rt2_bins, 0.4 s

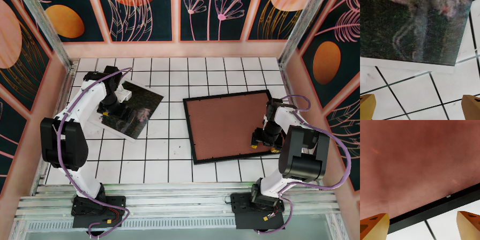R 216 -366 38, -13 -5 -99, -30 -95 9, 62. L 327 243 124, 5 -1 -100, -37 -93 -1, 78. Camera -165 1 948, 50 -1 -87, -2 -100 0

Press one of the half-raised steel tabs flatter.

0 128 128 121 130 134 127 85 128 128 128 128 128 128 37
